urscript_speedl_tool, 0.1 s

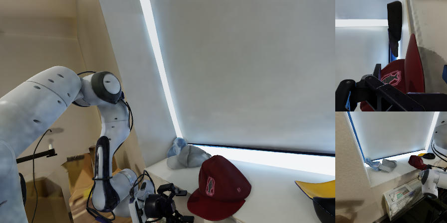R -5 323 470, 93 -1 -38, 1 100 0, 86. Camera 340, 0 -2 100, 97 25 0

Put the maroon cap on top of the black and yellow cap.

speedl(in_tool([0.000, 0.000, 0.000, 0.00, 0.00, 0.00]), a=5)
rq_move(2)
